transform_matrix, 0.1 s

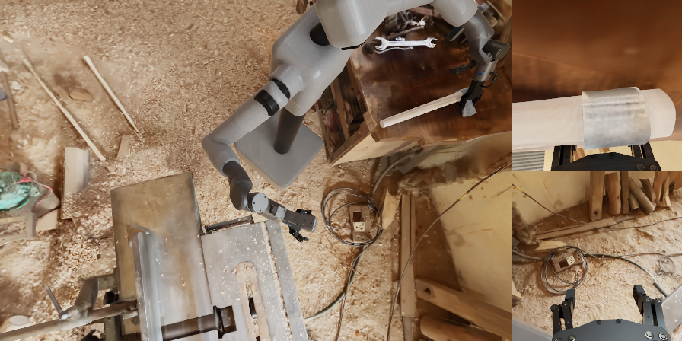R 361 -442 203, 76 27 -59, 36 -93 4, 72. L 590 476 53, 49 -18 -85, 43 90 6, 57. Camera 223 -562 1079, -15 17 -97, 75 66 0
right matrix: 0.543 0.361 0.758 0.361 0.242 -0.932 0.271 -0.442 0.804 0.036 -0.593 0.203; gripper: 0.072
left matrix: -0.756 0.433 0.491 0.590 0.401 0.899 -0.176 0.476 -0.517 0.063 -0.853 0.053; gripper: 0.057

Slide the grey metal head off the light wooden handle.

left matrix: -0.775 0.409 0.482 0.578 0.364 0.912 -0.189 0.477 -0.517 0.029 -0.855 0.053; gripper: 0.016
